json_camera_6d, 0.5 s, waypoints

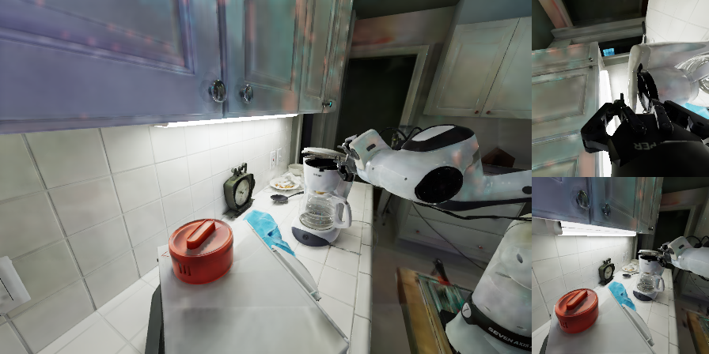R 246 -75 646, -12 -26 96, -16 96 24, 46. Camera 501, 3 -94 -35
{"arm": {"position": [0.246, -0.075, 0.646], "rotation": [0.980, 0.122, 0.159, -0.158, 0.957, 0.242], "gripper": 0.046}}

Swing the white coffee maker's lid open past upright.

{"arm": {"position": [0.234, -0.086, 0.663], "rotation": [0.976, 0.142, 0.165, -0.176, 0.962, 0.211], "gripper": 0.006}}
